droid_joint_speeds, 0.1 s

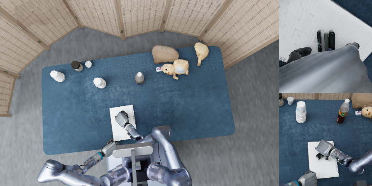R joints 93 -109 9 -92 -5 63 -75, 333 86 34, -1 -1 -100, 83 56 -1, 60, tips 15 77 129, 16 126 150, -9 77 98, -18 85 79, -40 99 85. L joints -27 -69 24 -114 103 51 74, 146 202 41, 20 22 -96, 31 -94 -15, 99, tips -18 66 132, -10 154 141, 9 86 83, 29 82 78, 45 94 67. Camera 323 -24 1411, 15 -2 -99, -8 -100 1

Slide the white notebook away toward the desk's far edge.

[-0.01, 0.48, -0.08, -0.80, -0.09, 0.15, -0.13, 0.28, 0.002, -0.010, 0.012, 0.006, 0.013, 0.003, 0.000, 0.000, 0.000, 0.000, 0.000, 0.000, 0.000, 0.000, 0.000, 0.00, -0.01, 0.00, 0.00, 0.00, 0.00, 0.01, 0.07, 0.000, 0.000, 0.000, 0.000, 0.000, 0.000, 0.000, 0.000, 0.000, 0.000, 0.000, 0.000, 0.000, 0.000, 0.000]
